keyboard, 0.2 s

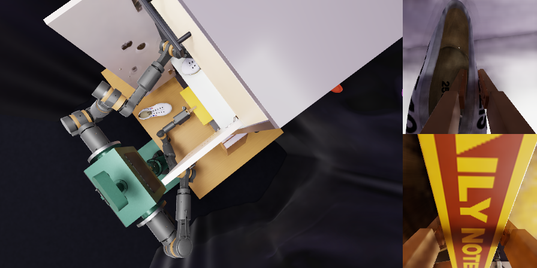R -45 1176 211, 81 -1 59, -1 -100 0, 38. L 59 944 449, 56 77 31, 48 1 -88, 12. Camera 1323, 0 100 4, 100 0 0

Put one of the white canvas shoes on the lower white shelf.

R> i1 z21 L> z21
